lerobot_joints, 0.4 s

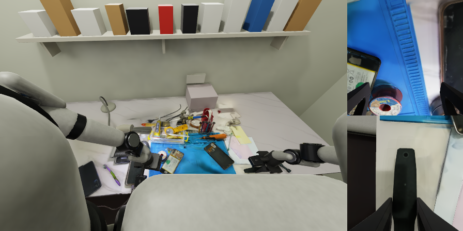R joints -26 80 -65 -94 -9 -13 -38, 301 -358 45, -5 26 -96, 99 14 -1, 25. L joints -68 47 -114 -100 -66 -14 -30, 305 175 70, 7 -4 -100, 15 99 -3, 72. Torso joints 658. Base. Camera 63 59 683, 69 0 -72, 0 -100 0
{"right_j1.pos": -26.4, "right_j2.pos": 80.5, "right_j3.pos": -64.9, "right_j4.pos": -93.7, "right_j5.pos": -9.1, "right_j6.pos": -12.5, "right_j7.pos": -37.8, "right_grip.pos": 27, "left_j1.pos": -67.9, "left_j2.pos": 46.9, "left_j3.pos": -113.5, "left_j4.pos": -100.3, "left_j5.pos": -65.5, "left_j6.pos": -14.2, "left_j7.pos": -29.7, "left_grip.pos": 80, "t1.pos": 657.9, "forward.pos": 0.0, "left.pos": 0.0, "turn_left.pos": 0.0}

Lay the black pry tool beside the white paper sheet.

{"right_j1.pos": -26.1, "right_j2.pos": 80.3, "right_j3.pos": -64.9, "right_j4.pos": -93.7, "right_j5.pos": -9.1, "right_j6.pos": -12.6, "right_j7.pos": -37.8, "right_grip.pos": 16, "left_j1.pos": -68.0, "left_j2.pos": 41.8, "left_j3.pos": -112.9, "left_j4.pos": -101.0, "left_j5.pos": -70.8, "left_j6.pos": -16.6, "left_j7.pos": -31.7, "left_grip.pos": 92, "t1.pos": 657.9, "forward.pos": 0.0, "left.pos": 0.0, "turn_left.pos": 0.0}
